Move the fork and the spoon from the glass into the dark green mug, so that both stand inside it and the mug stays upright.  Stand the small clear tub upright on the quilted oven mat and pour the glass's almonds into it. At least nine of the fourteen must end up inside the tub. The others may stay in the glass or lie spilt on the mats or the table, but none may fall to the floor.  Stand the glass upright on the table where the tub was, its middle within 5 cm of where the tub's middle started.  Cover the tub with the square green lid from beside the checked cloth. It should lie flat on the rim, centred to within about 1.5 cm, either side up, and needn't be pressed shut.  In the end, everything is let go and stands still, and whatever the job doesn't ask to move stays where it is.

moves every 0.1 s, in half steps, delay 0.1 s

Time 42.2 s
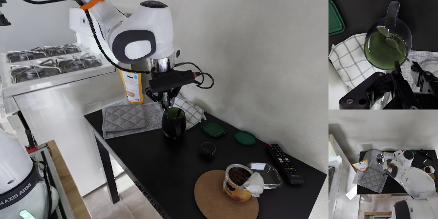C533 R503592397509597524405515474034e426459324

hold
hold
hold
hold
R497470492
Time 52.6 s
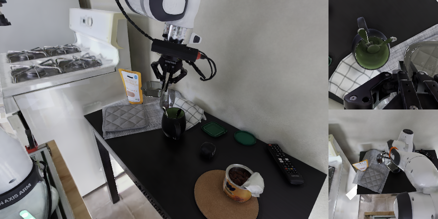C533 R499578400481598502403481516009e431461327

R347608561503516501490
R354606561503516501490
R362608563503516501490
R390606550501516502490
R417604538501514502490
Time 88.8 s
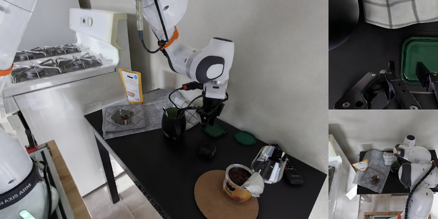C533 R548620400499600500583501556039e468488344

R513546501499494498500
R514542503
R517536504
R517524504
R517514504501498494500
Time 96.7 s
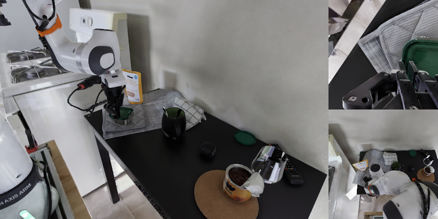C533 R450614408498600499524501597013e427462336

R503510512
R501510513
R500508512
R500506507
R500504504
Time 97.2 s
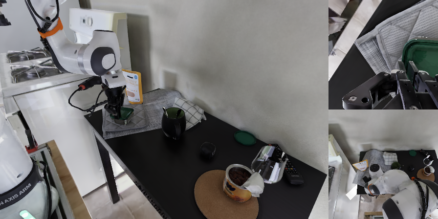C533 R450615409499600499525501597013e428462337

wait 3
R501496497
R501496497
R501496497
R501496497
R501496497
R501496497
R501496497
R501496497
R501496497
R500498496
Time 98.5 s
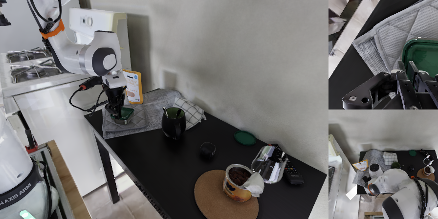C533 R451616410499600500525501597013e429463338

R498500497
R497500495
R497500495
R497502495500500500518
R498502497500500500518
R499502498500500500518
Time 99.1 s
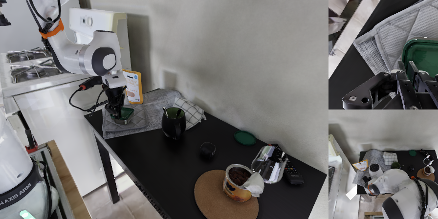C533 R451616409499600499525501597021e428463338

R498502501500500500510
hold
hold
R499474503500500500506
R499448503500500500505
R498408501500500500512
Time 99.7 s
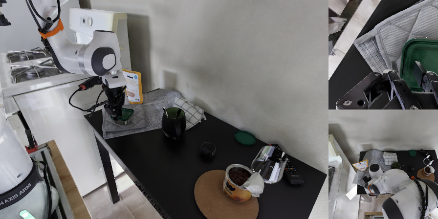C533 R451615409499600499526501597034e427462337

R499378498500498500508
R501370497500498500512
R501372497500496500506
R496398498500496500508
R493424500
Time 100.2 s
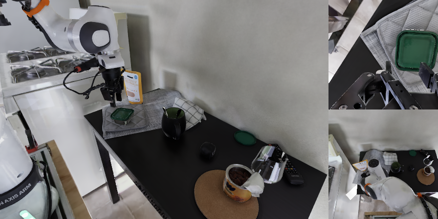C533 R452594409501600500526500597050e414458324

R492456503
R492480503499498506500
R493492504500498507500
R493498507500498507500
R494500506500498507500
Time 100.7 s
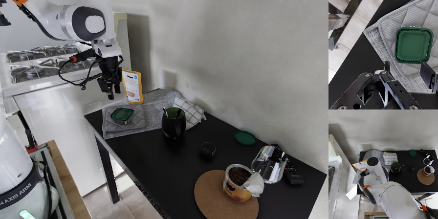C533 R451589409502600500526499597052e409457318

R494500506499498506500
R497498507
R498498508
R500500507
R500502504
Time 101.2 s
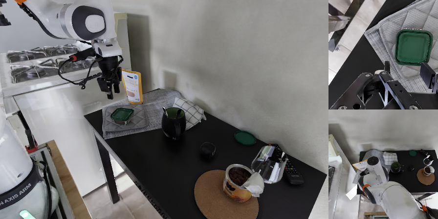C533 R450588409500600500525500597052e409457319

R499504503
R501504502
hold
hold
hold
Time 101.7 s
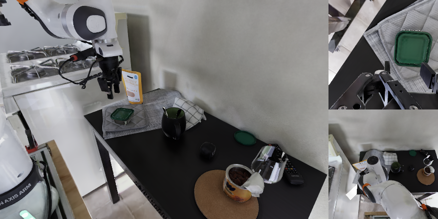C533 R450588410499600500525501597052e409457319

hold
hold
hold
hold
hold
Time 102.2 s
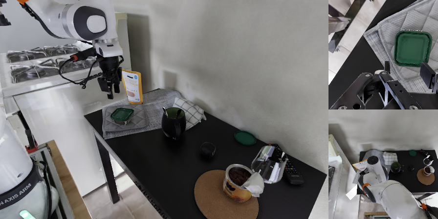C533 R450588410499600500525501597052e410457319

hold
hold
hold
hold
hold
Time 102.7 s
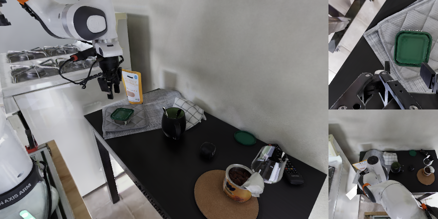C533 R450588410499600500525501597052e410457319

hold
hold
hold
hold
hold
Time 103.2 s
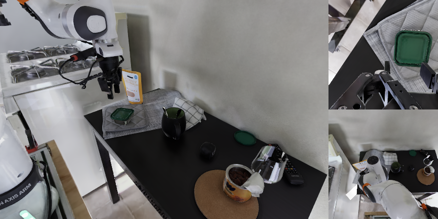C533 R450588410499600500525501597052e410457319

done
